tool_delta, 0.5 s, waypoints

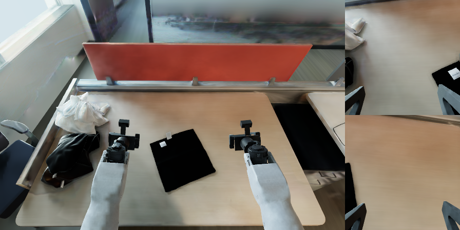R 339 718 444, 8 60 80, 99 -15 2, 89. L -221 718 443, -7 62 78, 99 13 -1, 89. Base. Camera 974, 0 78 62, 100 -1 0

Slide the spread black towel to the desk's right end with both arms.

R500500500 B524494500
